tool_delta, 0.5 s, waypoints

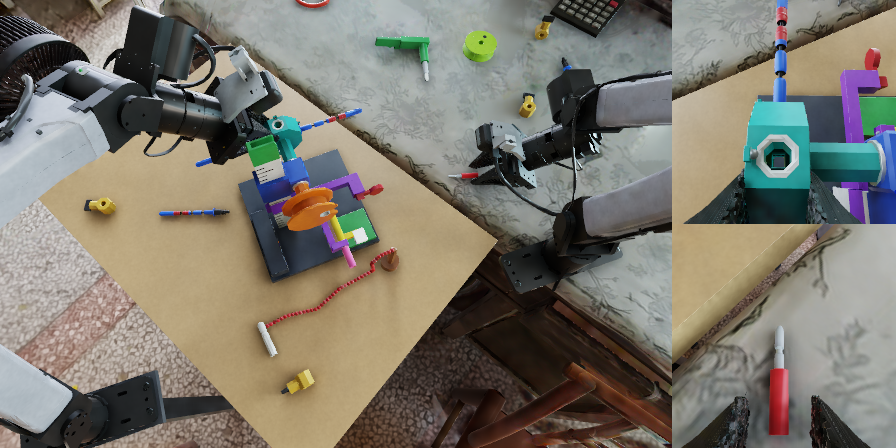R 247 690 373, -70 71 2, 2 0 100, 32. L -113 523 354, 65 72 26, 36 1 -93, 26. Camera 709, -2 93 37, 100 2 0

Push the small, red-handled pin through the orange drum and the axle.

R499501502500500500499 L500500500500500500496
